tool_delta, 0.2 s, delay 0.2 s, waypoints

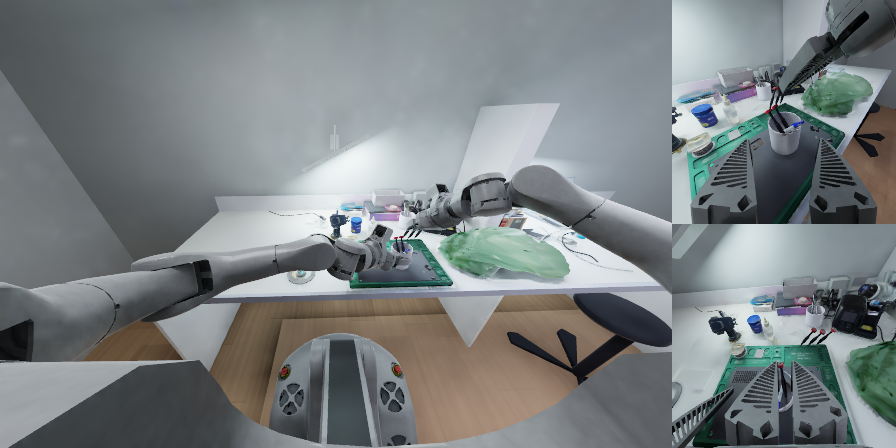R 295 380 629, -11 69 72, 99 8 8, 23. L 214 450 556, 57 50 65, 75 0 -66, 117. Base. Camera 577, 0 50 87, 100 0 0

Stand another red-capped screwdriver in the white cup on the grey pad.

R527535539494509517501 L501499499498500500501 B500500500
